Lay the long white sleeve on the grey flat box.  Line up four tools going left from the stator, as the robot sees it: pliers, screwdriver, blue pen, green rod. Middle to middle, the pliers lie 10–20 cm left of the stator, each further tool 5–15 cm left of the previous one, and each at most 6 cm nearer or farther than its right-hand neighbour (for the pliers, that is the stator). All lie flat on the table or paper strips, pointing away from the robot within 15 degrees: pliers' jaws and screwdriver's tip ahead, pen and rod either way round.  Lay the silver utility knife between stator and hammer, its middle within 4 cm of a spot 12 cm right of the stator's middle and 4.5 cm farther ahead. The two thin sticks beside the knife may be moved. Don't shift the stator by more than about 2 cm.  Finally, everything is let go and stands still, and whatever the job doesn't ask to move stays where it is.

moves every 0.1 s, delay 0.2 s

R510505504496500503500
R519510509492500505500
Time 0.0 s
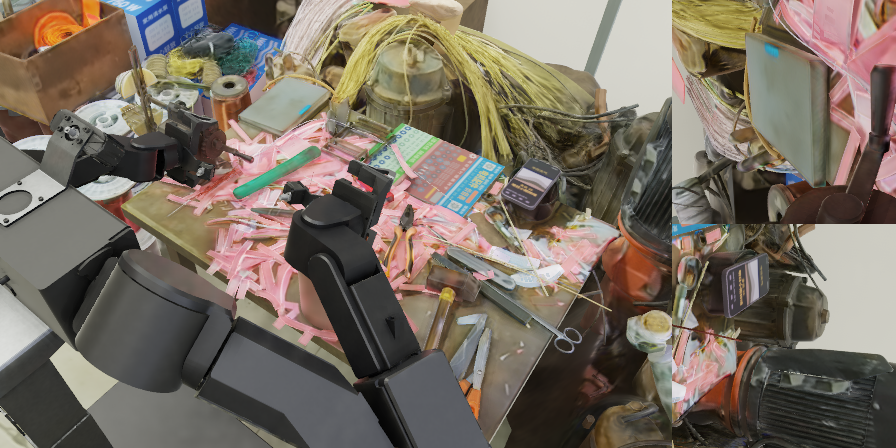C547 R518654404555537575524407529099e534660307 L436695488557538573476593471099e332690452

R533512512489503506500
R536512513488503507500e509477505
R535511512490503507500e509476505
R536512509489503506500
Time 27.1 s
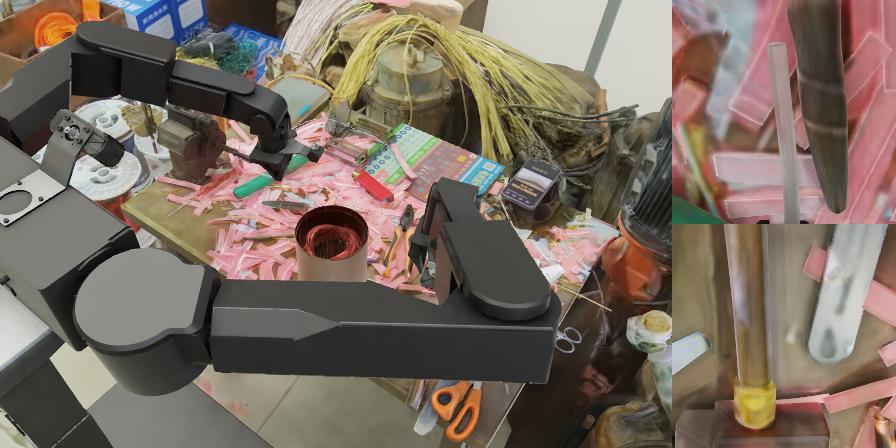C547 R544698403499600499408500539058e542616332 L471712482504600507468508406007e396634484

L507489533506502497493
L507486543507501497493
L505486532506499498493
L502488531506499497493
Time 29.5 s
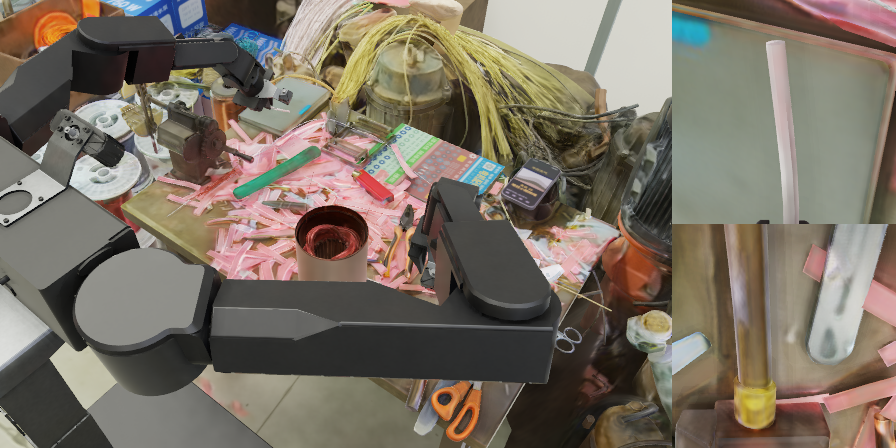C547 R544698403499600499408500539058e542616332 L459715547527586543458550424007e398633483

L498508512504499499493
L498511506503500500493
L499509505
L502505504502501499493
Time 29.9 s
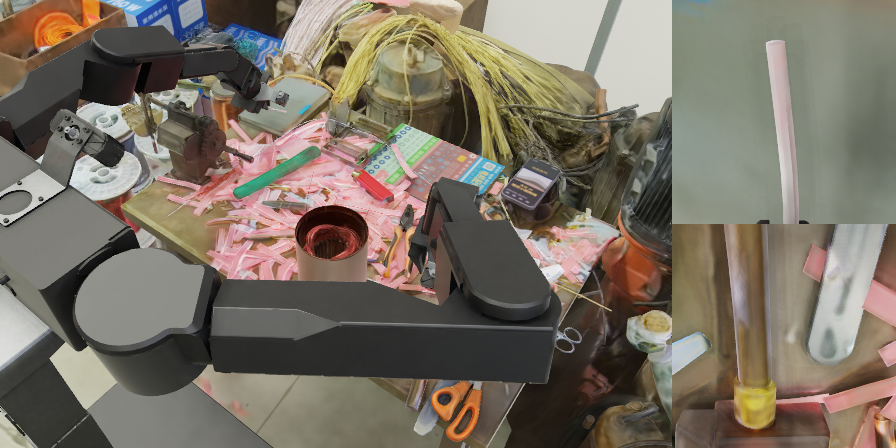C547 R544698403499600499408500539058e542616332 L456721553527584546459554426007e403638481

L502502505
L499504504
L499505504502500500493
L501504503
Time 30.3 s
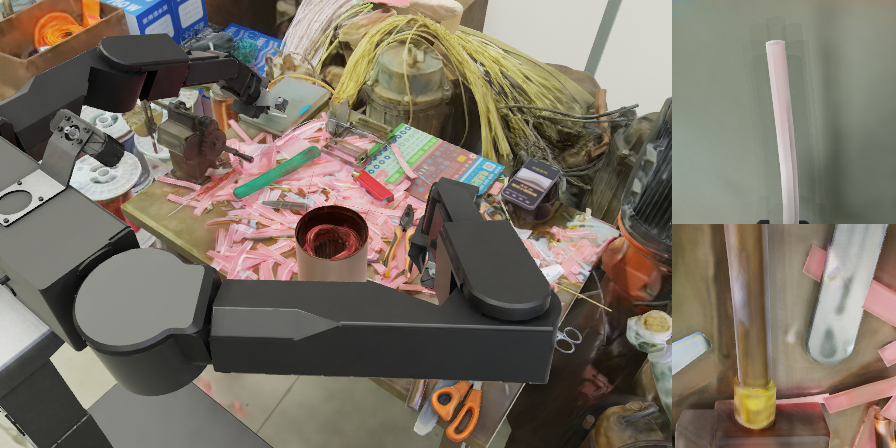C547 R544698403499600499408500539058e542616332 L456723554529583547459555427007e405641481

L501501502
L502498502
L502496502
L502496502
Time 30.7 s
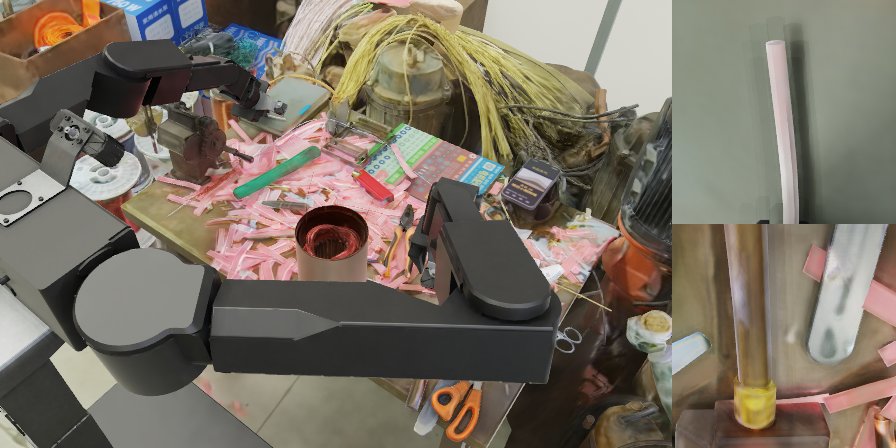C547 R544698403499600499408500539058e542616332 L456726555529583548459556428007e406643480

L502496502
L502496501
L502497500
L502497500
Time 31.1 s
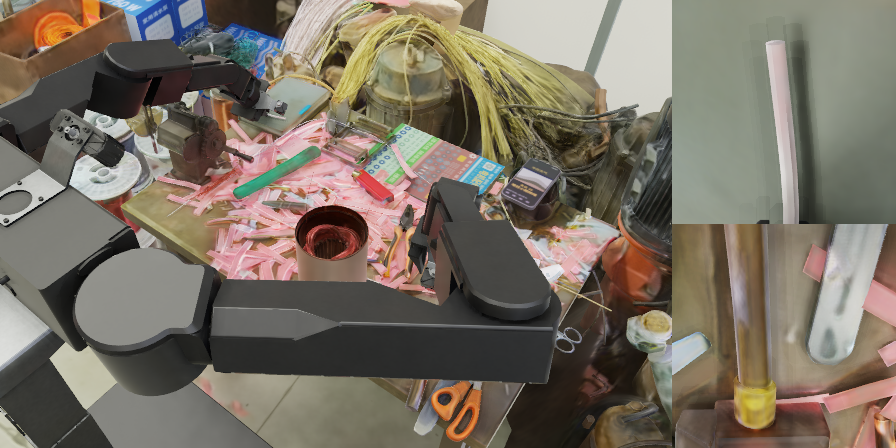C547 R544698403499600499408500539058e542616332 L456726555528583548459556428007e406643480

L502498500
L501498500
L501498500
L501498500
L501498501
L500498502
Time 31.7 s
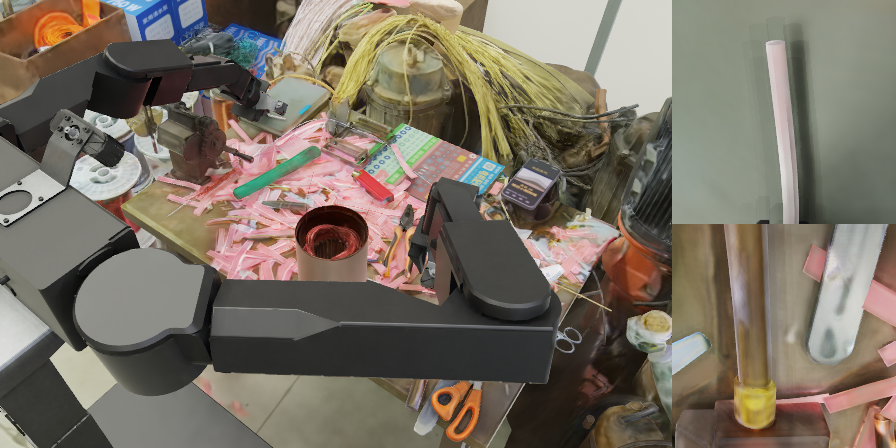C547 R544698403499600499408500539058e542616332 L456726555529583548459556428007e406643480

L500498502
L500498501
hold
hold
hold
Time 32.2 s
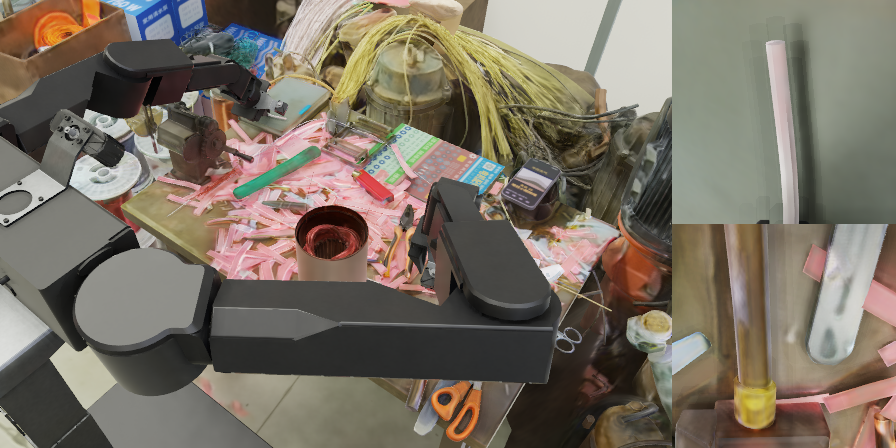C547 R544698403499600499408500539058e542616332 L456725555529583548459556428007e406643480

hold
L499500501500500500514
L499500501500500500513
L499501500500500500511
hold
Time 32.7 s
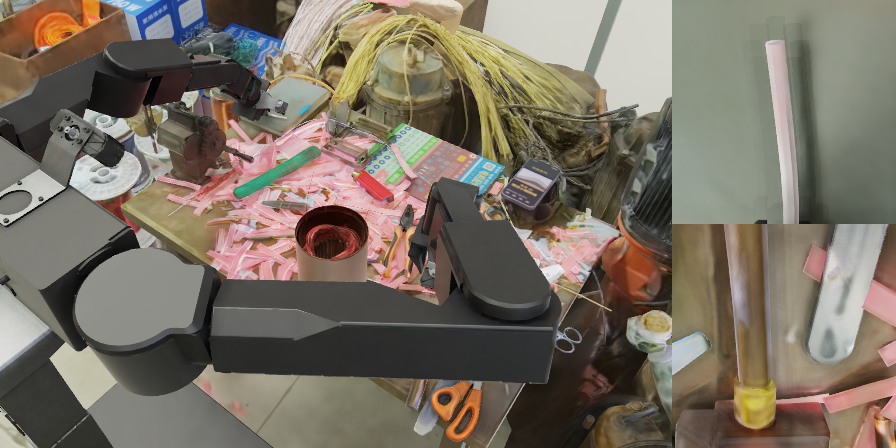C547 R544698403499600499408500539058e542616332 L457725555529583548459556428018e406643480

hold
hold
L498487496
L496474493
L499460484496496497500
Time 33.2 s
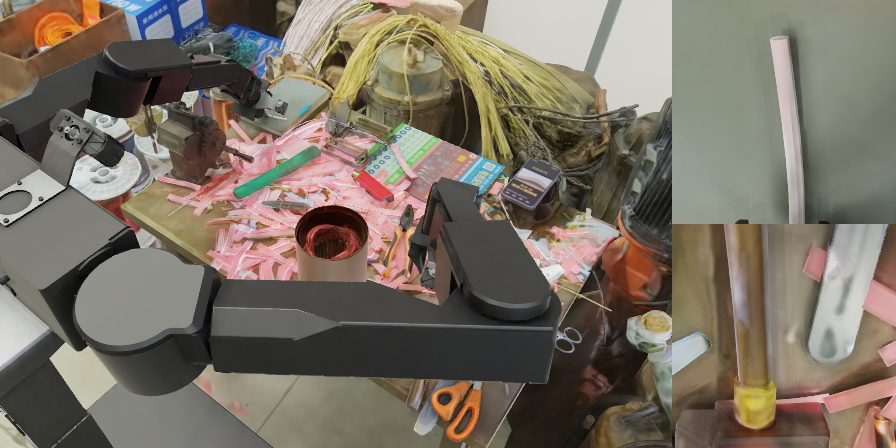C547 R544698403499600499408500539058e542616332 L456725555526583550458556429019e403640481

L503457478494490497500
L515471469491489496500
L520483469490488496500
L517489473490486497500
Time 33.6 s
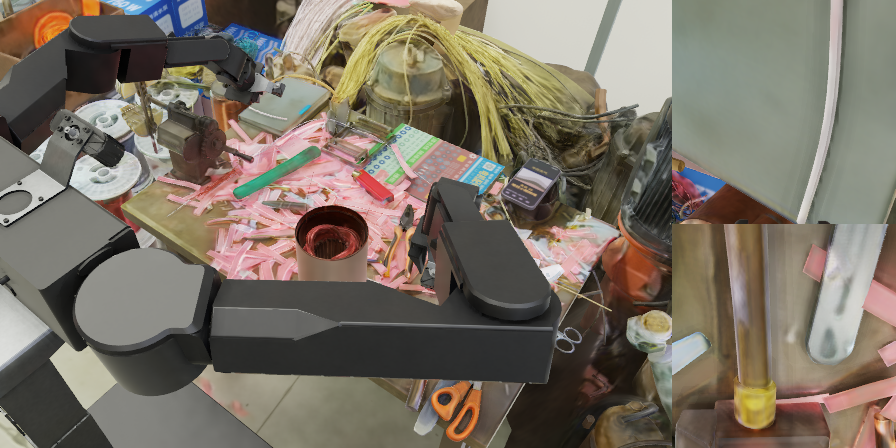C547 R544698403499600499408500539058e542616332 L454711551521585549469553421019e393632485

L515491475490485497500
L517492473490486497500
L519495470490486497500
L519499468490487497500e502514499
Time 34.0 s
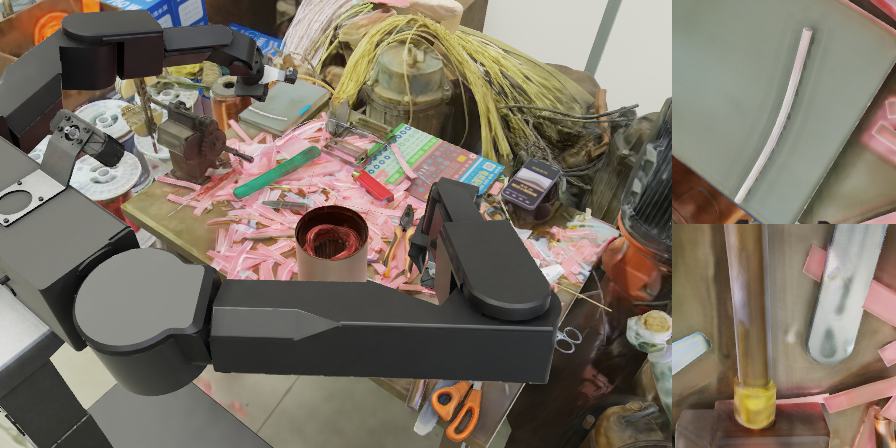C547 R544698403499600499408500539058e542616332 L457704542511591541495542409019e391632485

L517503465489487498500e502516499
L516506464488486497508
L515505465490487498508
L514506463490487497511
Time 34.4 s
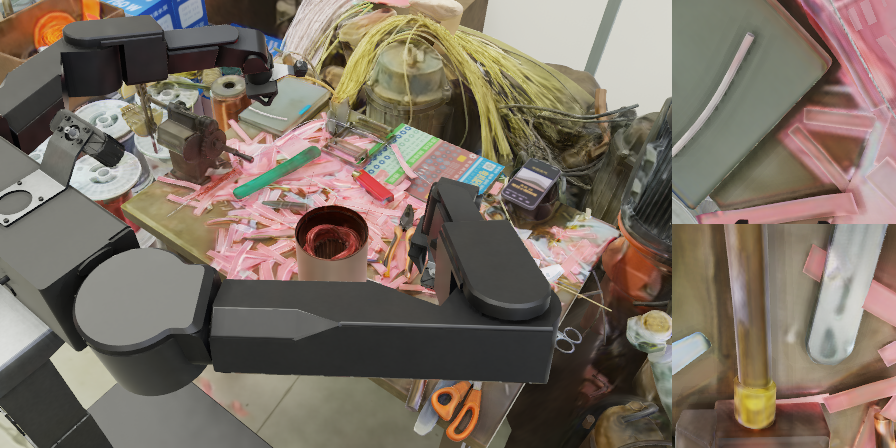C547 R544698403499600499408500539058e542616332 L460702534504594532516531406021e391634485

L512509461489487497507
L510512460489487498510
L510512460489486498508
L510512461489488498512e507503498
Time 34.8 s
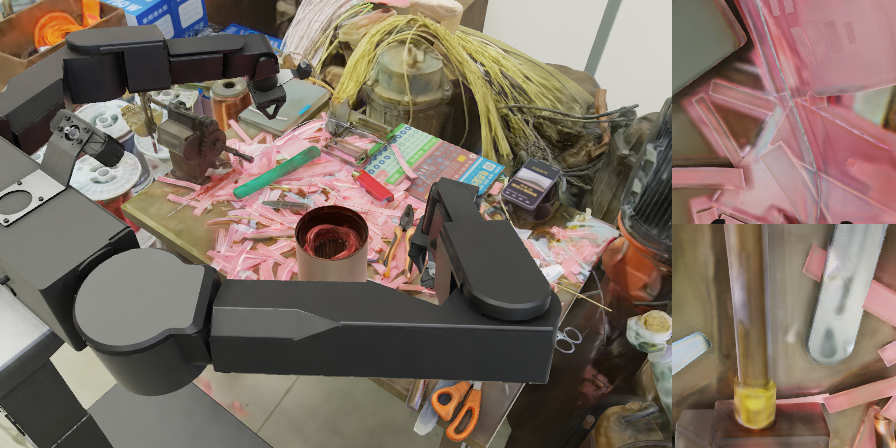C547 R544698403499600499408500539058e542616332 L462703524500598522540520411034e391638485

L509511466491492498508e507499498
L504507476496494501500
L506501484496497499500
L507502483496498499508
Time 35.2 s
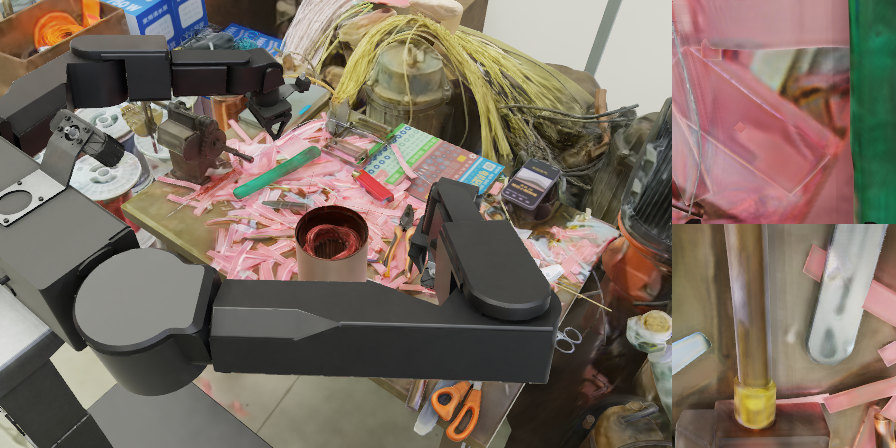C547 R544698403499600499408500539058e542616332 L464708513499600509558508419046e392640484

L506503483496496499508e507493499
L507504481495497499504e508491499
L504502487498499501500
L505500487497498499500
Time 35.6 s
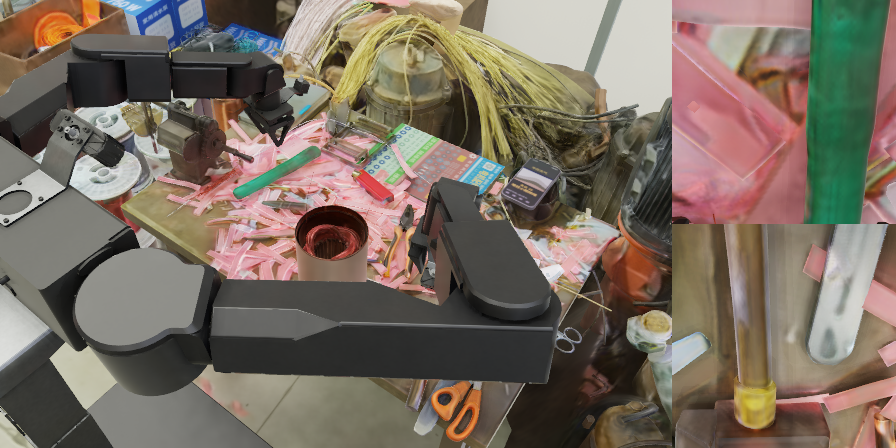C547 R544698403499600499408500539058e542616332 L464709508499600504565504424053e393639484

L505502486497497499500
L505503484496498499500e506494499
L505503486496499499500e507491499
L503500494
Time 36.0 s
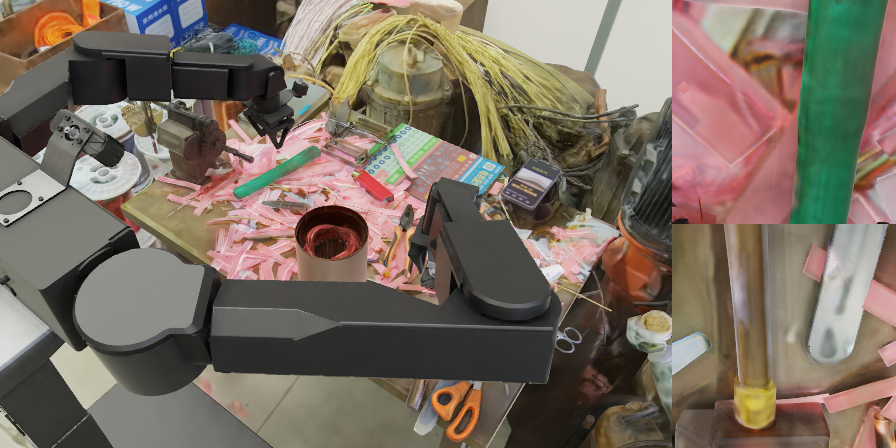C547 R544698403499600499408500539058e542616332 L465709505500600501569501428053e394638484

L505498495
L504499494
L503500495
L503500495
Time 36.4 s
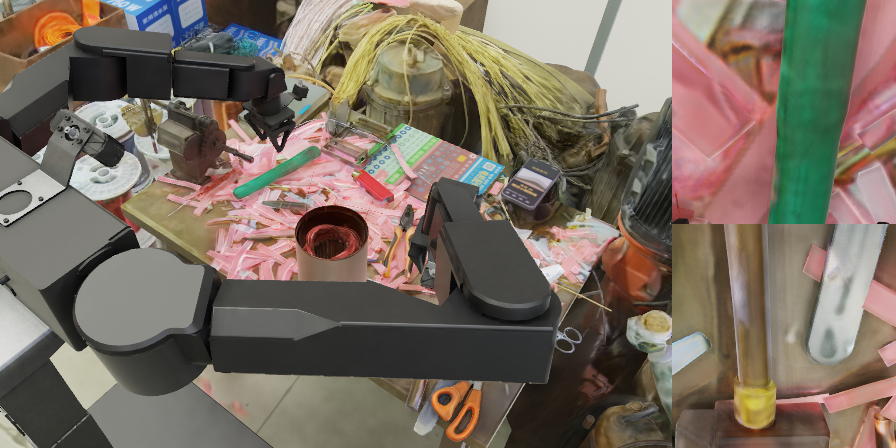C547 R544698403499600499408500539058e542616332 L465710504500600501569501428053e395636484

L503499495
L503499496
L501500498
hold
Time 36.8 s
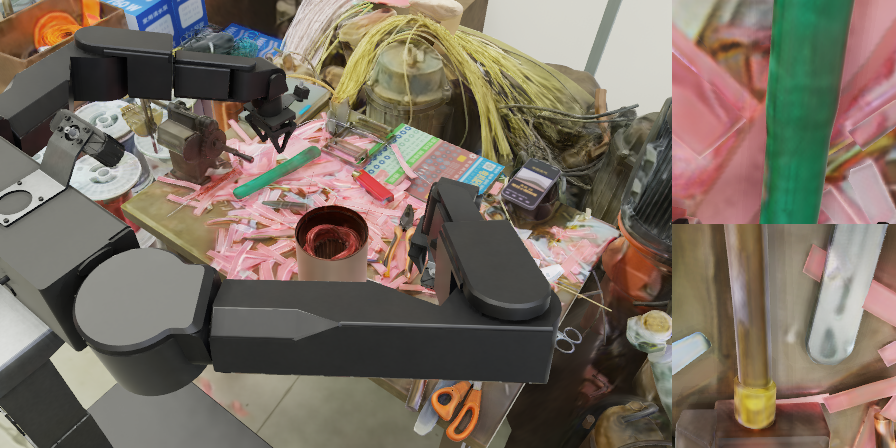C547 R544698403499600499408500539058e542616332 L466710503500600500569500428053e395636484

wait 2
L501510499500502500500
L501520498500504500500
L500530497500504501500
L496536499500502502500
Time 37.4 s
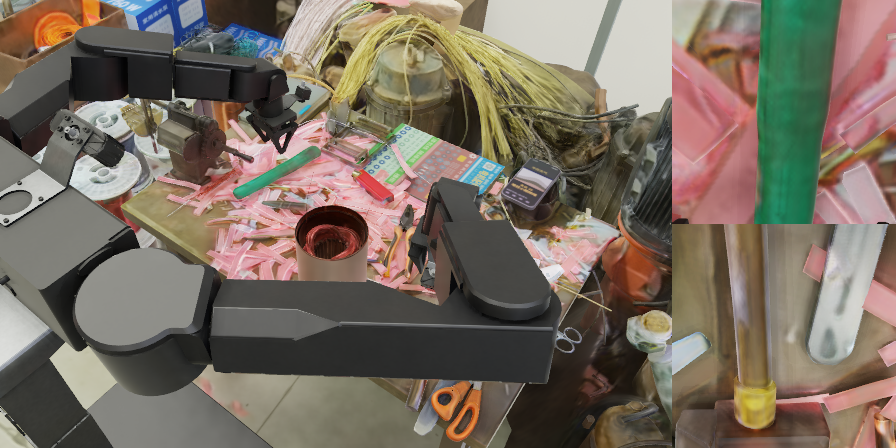C547 R544698403499600499408500539058e542616332 L467711502502600500566499425053e396637484

L495532501500501502500
L496519504
L496515505
L497516505e506504498
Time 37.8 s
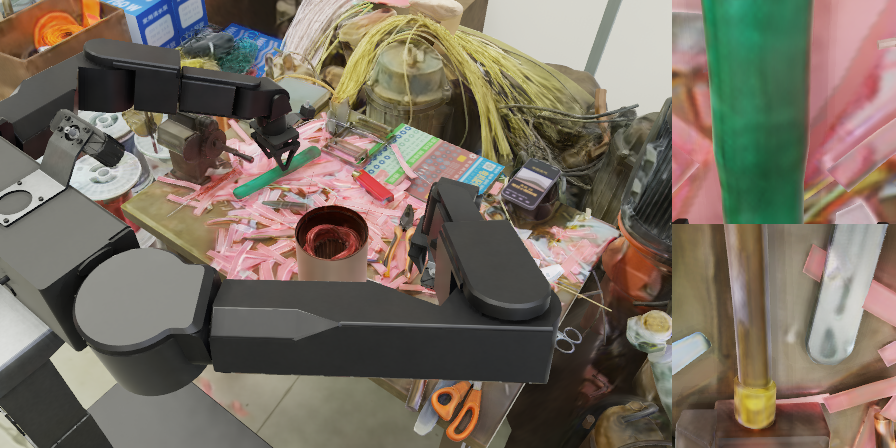C547 R544698403499600499408500539058e542616332 L468720500501600499563498422053e398642483

L496518503e506506497
L495515502
L497512503500500501500
L496513503
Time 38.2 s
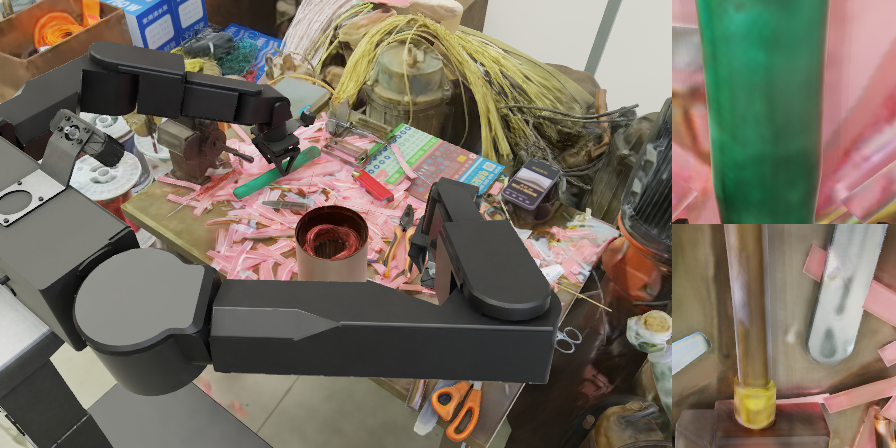C547 R544698403499600499408500539058e542616332 L468725501501600500563499422053e400643482

L496514503
L496514503
L496510503
L496507503
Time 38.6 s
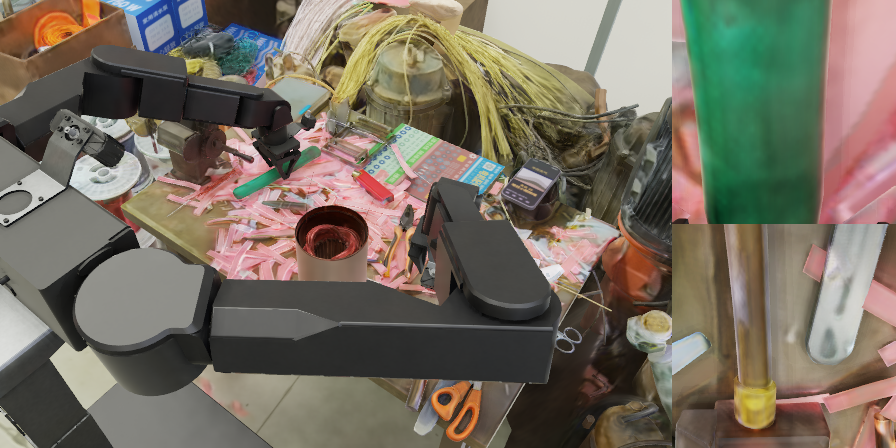C547 R544698403499600499408500539058e542616332 L468727501501600499562499422053e400644482

L496506503
L496506503
L496505503
L497504502
